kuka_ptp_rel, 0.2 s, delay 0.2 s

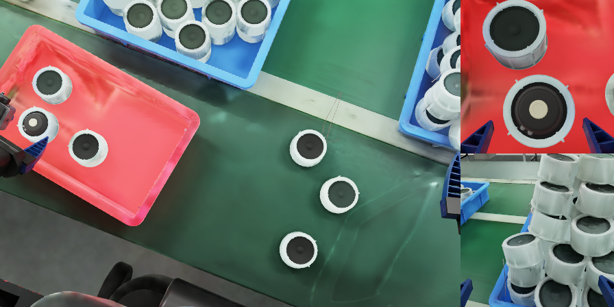R joints 11 -16 -24 -120 112 -48 48, 431 -311 237, 92 28 -29, 28 -96 -5, 102. L joints 44 67 1 -112 -122 -16 -86, 234 435 58, 59 -10 -80, -17 -99 0, 74. Camera 183 12 1047, 15 6 -99, 36 -93 0

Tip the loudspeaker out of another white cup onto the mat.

L: PTP_REL {A1 -1.22, A2 -0.31, A3 -0.86, A4 0.94, A5 0.03, A6 0.04, A7 0.24}
L: GRIP(71.4)
